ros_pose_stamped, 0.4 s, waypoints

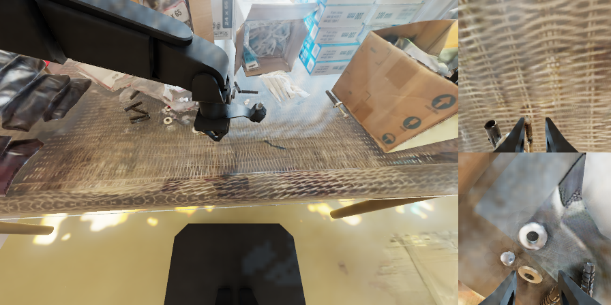R 499 -441 132, 10 14 -98, 81 -58 0, 35. L 458 56 12, 0 -1 -100, -99 12 0, 17. Base. Camera 219 26 332, 50 0 -86, 0 -100 0
right_pose: {position: {x: 0.4988, y: -0.4413, z: 0.1322}, orientation: {x: -0.886, y: -0.456, z: -0.078, w: 0.039}}
right_gripper: {position: 0.0351}
left_pose: {position: {x: 0.4575, y: 0.0563, z: 0.0119}, orientation: {x: 0.663, y: -0.748, z: 0.003, w: 0.001}}
left_gripper: {position: 0.0171}
base: {forward: 0.0000, left: 0.0000, turn_left: 0.000}

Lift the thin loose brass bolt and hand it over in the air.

right_pose: {position: {x: 0.4987, y: -0.4413, z: 0.1321}, orientation: {x: -0.886, y: -0.456, z: -0.077, w: 0.040}}
right_gripper: {position: 0.0353}
left_pose: {position: {x: 0.4536, y: 0.0608, z: 0.0100}, orientation: {x: 0.662, y: -0.749, z: -0.002, w: 0.001}}
